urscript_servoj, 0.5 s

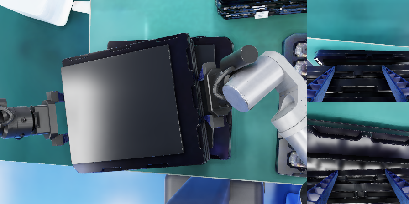R joints -40 -40 31 -95 -74 82 32, 343 -74 77, -7 44 -90, -99 -15 0, 103. L joints 0 74 -9 -97 101 68 -8, 282 339 78, 7 -44 -90, 99 16 0, 103. Camera 309 -203 924, 2 31 -95, 1 -95 -31
servoj([-0.6900, -0.6927, 0.5415, -1.6561, -1.2849, 1.4290, 0.5504]) # right
rq_move(0) # right
servoj([0.0005, 1.2951, -0.1517, -1.6853, 1.7714, 1.1801, -0.1407]) # left
rq_move(0) # left

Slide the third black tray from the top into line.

servoj([-0.6851, -0.6905, 0.5309, -1.6681, -1.2913, 1.4302, 0.5616]) # right
servoj([-0.0531, 1.2807, -0.1809, -1.7036, 1.7546, 1.1918, -0.1785]) # left
